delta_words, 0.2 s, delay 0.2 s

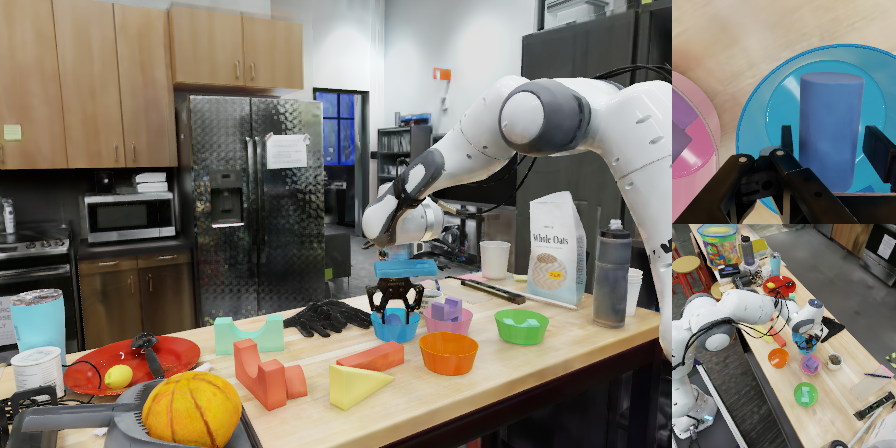R 134 411 1052, 0 100 -1, -100 0 -5, 54. Camera 440, 0 15 99, 100 2 0

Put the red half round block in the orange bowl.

R left 13 up 61 near 14 ccw 3 close 1
